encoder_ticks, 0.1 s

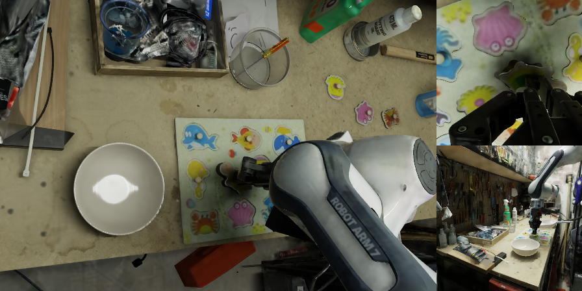R joints -23 12 -4 -129 15 140 -21, 485 -216 41, 3 15 -99, 31 94 16, 11. Camera 444 203 715, 13 -48 -87, -6 -88 48
1791,2185,2000,582,2224,3636,1810,11

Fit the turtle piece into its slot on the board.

1791,2188,2000,582,2231,3642,1804,0
